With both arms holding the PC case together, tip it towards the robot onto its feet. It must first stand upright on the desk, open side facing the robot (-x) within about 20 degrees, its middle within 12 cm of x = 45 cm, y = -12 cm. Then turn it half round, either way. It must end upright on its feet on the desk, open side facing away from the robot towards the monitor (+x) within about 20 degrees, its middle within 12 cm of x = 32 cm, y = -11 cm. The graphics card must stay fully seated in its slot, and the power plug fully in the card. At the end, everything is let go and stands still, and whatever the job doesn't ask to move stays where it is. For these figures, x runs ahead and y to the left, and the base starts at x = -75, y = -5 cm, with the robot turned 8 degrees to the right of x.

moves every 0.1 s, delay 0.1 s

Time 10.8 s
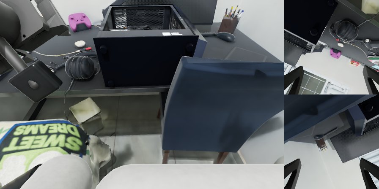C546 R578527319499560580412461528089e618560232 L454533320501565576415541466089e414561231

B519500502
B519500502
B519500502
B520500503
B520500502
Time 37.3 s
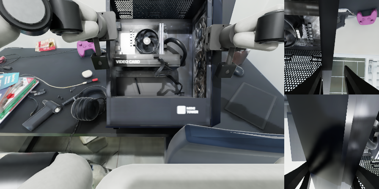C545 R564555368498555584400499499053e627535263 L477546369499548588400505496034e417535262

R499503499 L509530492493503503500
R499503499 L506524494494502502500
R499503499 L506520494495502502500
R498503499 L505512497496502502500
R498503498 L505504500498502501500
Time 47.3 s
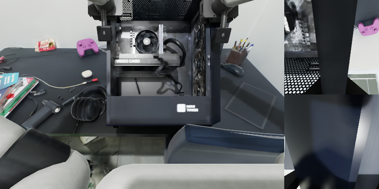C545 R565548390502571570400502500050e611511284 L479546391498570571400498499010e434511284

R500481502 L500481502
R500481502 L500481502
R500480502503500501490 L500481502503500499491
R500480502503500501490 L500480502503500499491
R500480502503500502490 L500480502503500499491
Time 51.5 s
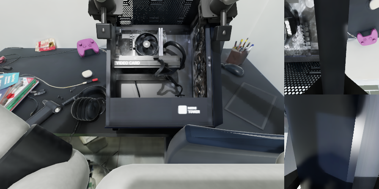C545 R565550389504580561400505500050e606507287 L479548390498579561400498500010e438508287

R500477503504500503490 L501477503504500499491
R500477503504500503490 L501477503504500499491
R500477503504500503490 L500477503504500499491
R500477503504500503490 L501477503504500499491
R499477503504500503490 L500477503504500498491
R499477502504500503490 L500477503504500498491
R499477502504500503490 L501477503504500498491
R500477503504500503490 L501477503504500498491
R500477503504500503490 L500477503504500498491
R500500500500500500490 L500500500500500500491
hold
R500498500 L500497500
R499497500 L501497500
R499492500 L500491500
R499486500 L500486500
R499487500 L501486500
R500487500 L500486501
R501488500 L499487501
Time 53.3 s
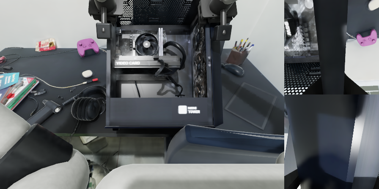C545 R565551389504580560400506500050e605507287 L479549390497580560400496500010e439507287

R501488500 L499486501
R500488500 L500487501
R501488500 L500487501
R501488500 L499487501
R500488500 L499487501
R500488500 L499487501
R501488500 L500487501
R501488500 L500486501
R501488500 L499486501
R500488500 L499487501
R500483500 L499483501
R501479500 L500478501
R500479500 L499479501
R500480501 L499479502503500499491
R501480501503500501490 L500479502504500499490
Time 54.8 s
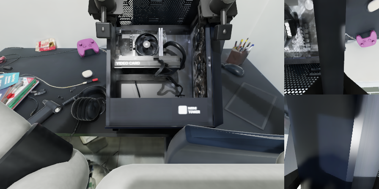C545 R565551389504581558400506499050e605506288 L479549390497581559400496500010e440507287

R501480502503500501490 L500479502504500499490
R500480502503500501490 L500480502503500499490
R500480501503500501490 L501480502503500499490
R500480501503500501490 L500479502503500499490
R500480502503500501490 L500479502504500499490
R500480502503500501490 L500479502504500499490
R500480501503500501490 L501479502504500498490
R500480501504500501490 L501479502504500498490
R500480502504500501490 L501479502504500499490
R500480501503500501490 L501479502504500499490
R500500500500500500490 L500500500500500500490
hold
L500498500
R500498500 L500498500
R500488501508500503490 L500488501507500498490
R500479501515500506490 L500479501514499496490
R501457502520500504490 L500456502519499497490
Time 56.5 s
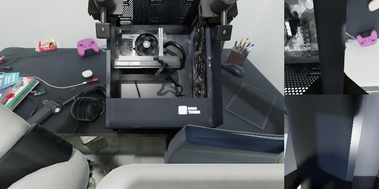C545 R565550389502579562400503500050e607508286 L479548389498579562400498500011e438508286

R501436504521500501490 L500437504521500498490
R500433508524500500490 L499434508524499499490
R500500500500500500490 L500500500500500500490
R500500500500500500490 L500500500500500500490
R499504498 L501502499
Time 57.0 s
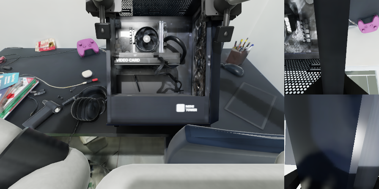C545 R565545389501570571400502500051e613512282 L479543390499570571400499500010e432511282

R500506496 L500500498
R501506498
R501504499
R500503499
R500503499
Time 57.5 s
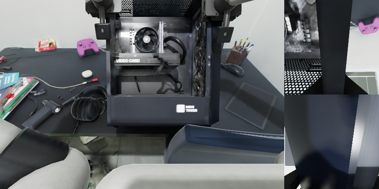C545 R564545388500568573400501500050e613512281 L479543389500569573400499500010e432512281

R500498499501500500490 L500495500502500501491
R500493499503500501490 L500490500
R500488499504500501490 L501484501505500501491
R500483500505500500490 L501481501506500501491
R501481501507500500490 L500476501508500501491
R500476503508500500490 L501471503510500501491
R500472505510500500490 L500467505511499501490
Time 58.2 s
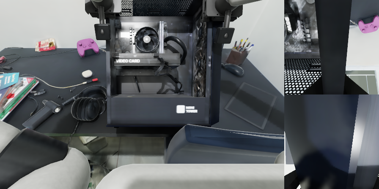C545 R564544387500566575400500499051e615514280 L479542388499567574400499500011e431512280

R500468507511500500490 L499462507512499500490
R499464509514500500490 L499458508515499500490
R498460511516500500490 L499454510517499500490
R498458512517499501490 L498453510518499499490
R498458513518499501490 L499452510519499499490
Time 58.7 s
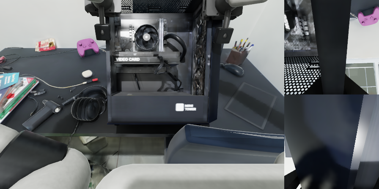C545 R564541389500558581400501499051e616516279 L478539390498559581400497499010e429514279

R498458513517499501490 L499453510519499499491
R498458513517499501490 L498453510518498499490
R497458513517499501490 L498454510518498499490
R497458513518499501490 L497453510518499499490
R496459512517499501490 L497454510518499499491
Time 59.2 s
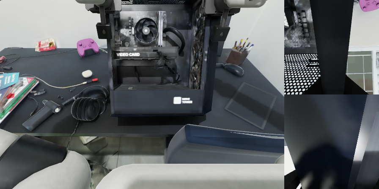C545 R564537394498545589400501497051e617518279 L478535393496546589400497497010e428517278

R496459512516499501490 L497455509518499499491
R497461511516499501490 L497456508517498500491
R496461511516499501490 L497456507516498500491
R497463509514499501490 L498458506515499500491
R497464508513499501490 L498460505514499500491
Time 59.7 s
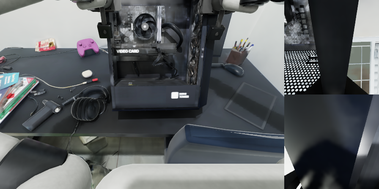C545 R563535398497534594400501496051e617520280 L477533396495535593400498495010e427520278

R498471506512499501490 L499466504513499500491
R498477505511499501490 L499473503512500500491
R499485503508499501490 L499481501509500500491
R499492501506499501490 L500488501507500499491
R499493501505499501490 L500489501505500500491
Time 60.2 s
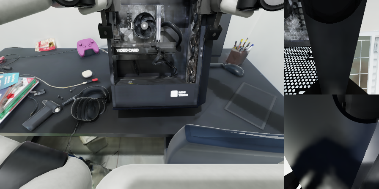C545 R562534400496527596400501496051e617522280 L476532397495528596400498495010e426522278

R499498501503499501490 L500494501503500500491
R499501500501499501490 L500498500
R498502500e500495499 L500500500
R498503500e500494500 L500501501501500500491
R499506501500499501490 L500503501
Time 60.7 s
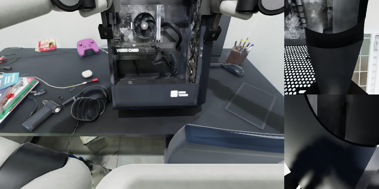C545 R562534400496526597400501496051e617522280 L476532397495526596400498495010e426523278

R498507501 L501505500
R498509501 L501508500e500496500
R498510501499499500490 L500508501e500495500
R498510501 L500507500
R499510501 L501508500
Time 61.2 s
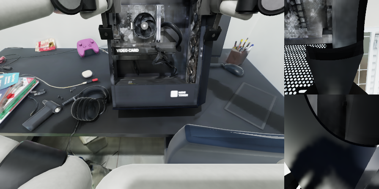C545 R562534400496525597400501496051e617521280 L476532397494524597400497494010e426521278

R499509501 L501508500
R499509501 L500508500
R499509501 L500508500
R499509501 L501508500
R499509501 L501508500
R499509501 L500507500
R499509501 L500507500
R500509501 L500508500
R499509501 L500507500
R499509501 L500507500
R499509501 L500508500
R499504501 L501502500497500499491
R499498501 L501497501497500499491
R499494502 L501491502
R498489503 L501486502
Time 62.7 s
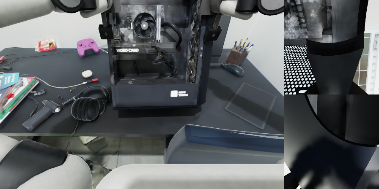C545 R562534400496526596400501496051e617520281 L476532398494526596400497494010e426520278

R498486505 L501482504
R498481506 L501476505
R499478508 L500473508
R499473509 L500468509503500499491
R498470512503499502490 L500466511504500499491
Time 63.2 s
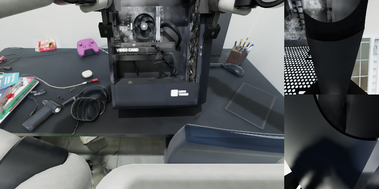C545 R562535403496532595400502496051e614518283 L476533400493533594400497494010e429518281

R498467514504499502490 L500462512506500499491
R498465515506499501490 L500460514507500499491
R499463516507499502490 L500458515508500500491
R499462516508500501490 L500457516509500500491
R499461516509500501490 L500456515510500500491
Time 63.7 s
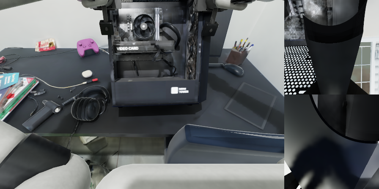C545 R562536408496536593400501495051e610515287 L476534405494537593400497494010e432515284

R499461515509500501490 L500456513510500499491
R499460513509500502490 L500456511510500499491
R499461510509500502490 L500456509510500499491
R500461508509500502490 L501456507510500499491
R500466506510500502490 L501461506510500499491
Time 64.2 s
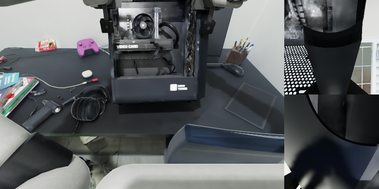C545 R561537413495536593400501495051e607514290 L475534409493537593400497494010e435514287

R500471505510500502490 L501466505510500499491
R500478505510500502490 L501474504510500500491
R500487505509500501490 L501482503509500500491
R500495503508500501490 L501490501508500499491
R500502502507500501490 L501499499506500499491
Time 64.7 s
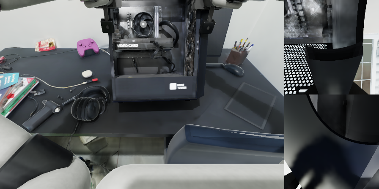C545 R561535413495532595400501495051e607515290 L475533410493531595400497494010e434515287

R500500500500500500490 L500500500500500500491
R500500500500500500490 L500500500
R499502500 L502495500
L502494500
L502495500
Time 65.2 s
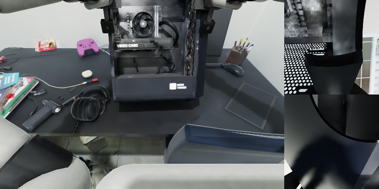C545 R561535413496532595400501495051e608515290 L475533410493530595400497494010e434516286

L502495500
R499493500502500501490 L502490500500501498491
R499487500 L501484500500502497491
R500482500503500501490 L501478500501502497491
R499481499 L500473499503501498491
R499476499503500501490 L500468499505500499490
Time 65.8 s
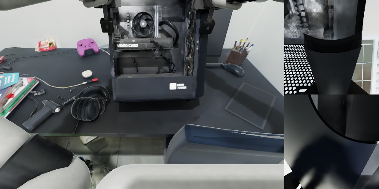C545 R561535413496532595400501495051e608515290 L475533410495533594400498495011e434515286

R499469499505500502490 L499462499506500499490
R499464498507500502490 L500458498508500499490
R499459498508500502490 L500452497510500499490
R499454498509499502490 L500447496511499499490
R499449497511499502490 L499442496513499499490
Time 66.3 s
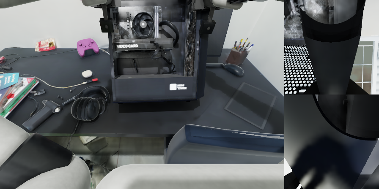C545 R561535412496533594400502495051e608515289 L475533409495535594400498495011e434515286

R499445497512499502490 L500438495514499499490
R499442497514499502490 L499435495515499499490
R498441497514499502490 L498434496516499499490
R498439497515499502490 L498434496517499499490
R498445497514499502490 L498440496516499499490
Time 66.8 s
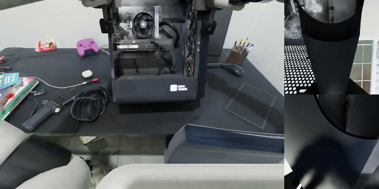C545 R561535410495532595400502494051e610516288 L476533407495534594400498495011e432515284

R498451497514499502490 L498445496515499499490
R497461497513499502490 L498457496514499499490
R498469497512500502490 L498465496513499499490
R499472499510500502490 L499465498512499499490
R499478500508500502490 L499472499510499499490
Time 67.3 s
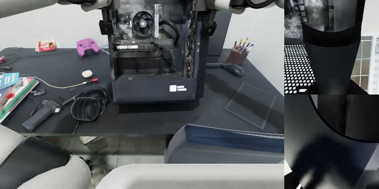C545 R561534408494526596400501494051e612518286 L475532405495528596400499495011e430518282

R500500500500500500490 L500500500500500500490
R500500500500500500490 L500500500500500500490
R500498501 L500498501
R499496500 L501495500
R499497500 L501496500
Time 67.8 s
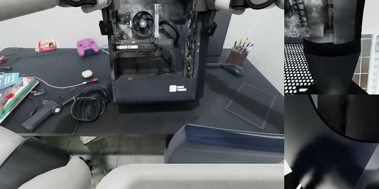C545 R561534408494526596400501494051e613518285 L475532405494526596400498495011e429519281

R499492498 L501499497
R499486495501500501490 L501502495502499498490
R501481489503501502490 L500505489503499498490
R501476485505500502490 L500506484505500499490
R500472483507499502490 L500507481505500500490
R500469483508498502490 L500509480504499499490
R500469488509497502490 L500508480504497500490
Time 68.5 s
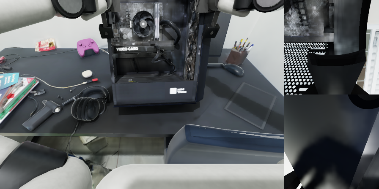C545 R561533401495524597400502494051e616520282 L476530397494518598400499494011e425523278

R499469492510496502490 L500509480504496500490
R498469498511494503490 L500510482504495500490
R500500500500500500490 L500500500500500500490
R500500500500500500490 L500500500500500500490
R499497500 L499501502
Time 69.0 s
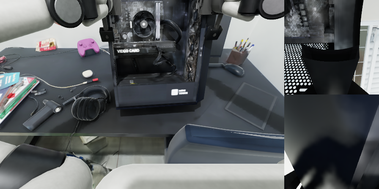C545 R562532400492521597400501491051e618522279 L477530394492515599400499492011e423525275

R499496500 L499500502
R499497500
R499497500 L498500502
R499492500503499501490 L498501501499499499490
R499487500504499502490 L498502501498499498490
R499482500504499501490 L498503500498498498490
R498478501504499501490 L498503499
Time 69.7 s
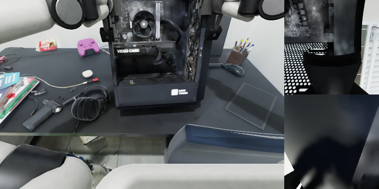C545 R562532400491520598400501491051e618522280 L477530394491515599400499491011e423525275

R498475502504498501490 L499504498499497499490
R497472503504497501490 L499504496500497499490
R497471503505496502490 L499503494501496499490
R497470504506495502490 L499503493501496499490
R496470504507495502490 L499503493501496499490e499498498
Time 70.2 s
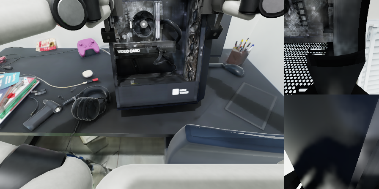C545 R562532401488521597401501487051e618522280 L477530392487514598401499487010e423525275

R496471504508495502490 L499503493501496499490
R496470504508495502490 L498503492501495500490
R496471504508495502490 L498503492502495499490
R496471503508495503490 L499503492502496499490
R496472503508496503490 L499504493501496499490
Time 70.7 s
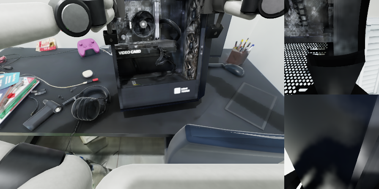C545 R561532403481519596402501481051e617523281 L477530388480511597402499480010e423524274

R496477502508496503490 L499504494501496499490
R496482502508497503490 L499505494501497499490
R497486500507497502490e500496499 L499502495
R497492499506498502490e501496498 L498500497
R498495493505499502490 L499494495
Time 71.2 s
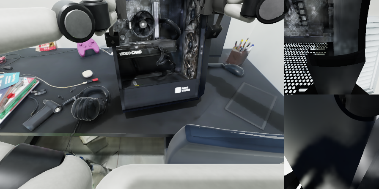C545 R561532404478513597403501478051e618524281 L477529386477509597403499477010e423525274

R500499489504501501490 L500487493501500500490
R500501490503502501490 L498485497501501499490
R499501494 L497481501502502499491
R498499495502502501490 L497478504503503499491e499503498
R499500494502503501490 L497476505504503499491e499503499
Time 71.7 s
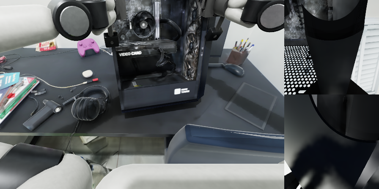C545 R562532401481509598402501481051e620525278 L477530385480513597402498480010e422525273

R499500492502503501490 L497477505506503499491
R499500492502503501490e503497495 L498478504507504500491
R499500491502503501490e503497495 L498478504508504500491
R498501491502503501490 L497478503507504499491
R498499490503503501490 L498479502507503499491
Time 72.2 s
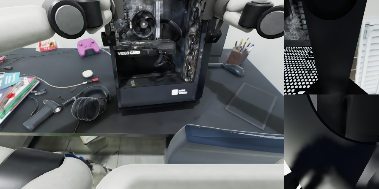C545 R562532397487506599401501487051e621525276 L477530387486511598401498486010e422528272

R498500491503502501490 L498480501508503499491
R499501491503502501490 L498484499508502499491
R498501491 L498489496508502499491
R499500489503500501490 L499495491507501499491
R499500487 L500501487506500499491
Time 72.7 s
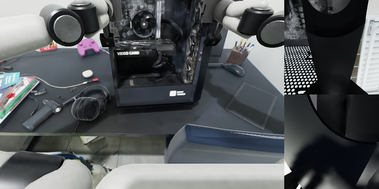C545 R562532393491501600400501491051e623528273 L477530386490504599400499490010e420531270

R500500484502498501490 L500505481504498499491
R501500481 L501508476502497499491
R501501479 L501508474
R502504480500498501490 L501507478501499499491
R501503486 L500506485
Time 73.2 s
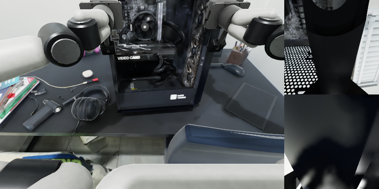C545 R563533384489499599401501490051e627534267 L478531376488498599401499488010e418536264

R500503488 L500507487
R499504488 L501506488
R500503488 L499507489
R499502490 L499506491
R499502494 L499505495
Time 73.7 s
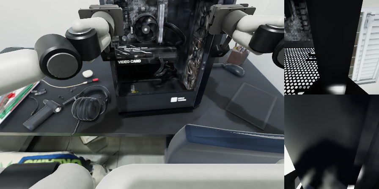C545 R564534379489498599401501489051e628539262 L479532370489497599401499489010e417540261

R499502494 L499505495
R499502493 L499505494
R499502492501499501490 L499507493499499499491
R499502492 L499507494
R498502495 L498506496
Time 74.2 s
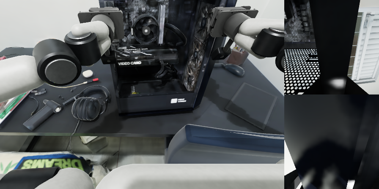C545 R565535376489497599401501489051e629541260 L479533367489496599401499488010e416542259

R498501498 L498504499
R498501499 L498504500
R497501499 L498504500
R497501499 L498504500
R498501499 L498504500
R498501499 L498504500
R498500499 L499504500
R498500499 L499503500
R498500499 L499503500
R498500499 L499503500
R498500499 L499503500
R498500499 L499503500
R498500499 L499503500
L499503500
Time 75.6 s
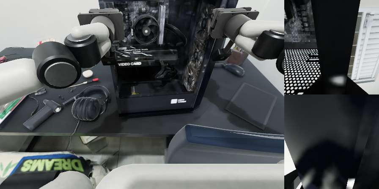C545 R565535376489497599401501489051e629542259 L479533367489496599401500488010e416544258

L499503501
R499502495 L500504496
R499502491 L500505492
R500503485 L501507486
R501504481 L502508482
R502504481 L502509482
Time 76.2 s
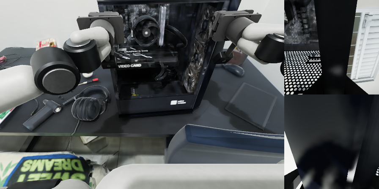C545 R565536372488498599401500488052e629545256 L480534363488497599401500488010e417547255

R503506483 L503507483
R502504490501500500529 L503505489502501500536
R502502496501500500529 L503503495503501500537
R502501501501501499527 L503500499502501501530
R506500503501503499507 L503496499502501501509
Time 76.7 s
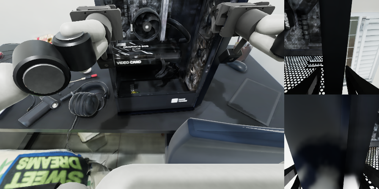C546 R558530362486498599401499486079e623549246 L474530355488499599401501488044e410548248

R507500495501504499500 L504495490500504501500
R508499487501504499500 L505495482498508501500
R510503477500503499500 L502497471494511501500
R511511472497503500500 L502499465492513501500
R509509479497503500500 L500497473495509500500
